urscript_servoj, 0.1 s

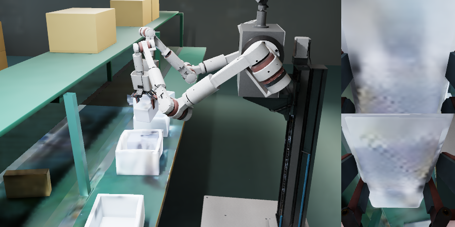R joints 161 -104 -109 -66 22 132 137, 560 -48 311, 3 7 -100, -98 20 -1, 77. L joints -140 -103 139 -82 -46 108 -145, 567 -21 276, -6 -29 -95, 98 -21 0, 67. Torso joints 601. Base. Camera 203 1670 872, 13 -93 -34, -99 -14 0
servoj([2.8054, -1.8212, -1.8963, -1.1581, 0.3820, 2.3075, 2.3920]) # right
rq_move(3) # right
servoj([-2.4375, -1.7933, 2.4211, -1.4377, -0.7970, 1.8787, -2.5320]) # left
rq_move(36) # left
set_torso([0.601])
set_base([0.000, 0.000, 0.0000])

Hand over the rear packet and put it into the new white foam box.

servoj([2.8013, -1.8212, -1.8977, -1.1581, 0.3815, 2.3033, 2.3895]) # right
rq_move(0) # right
rq_move(169) # left
set_base([0.000, 0.000, -0.0005])
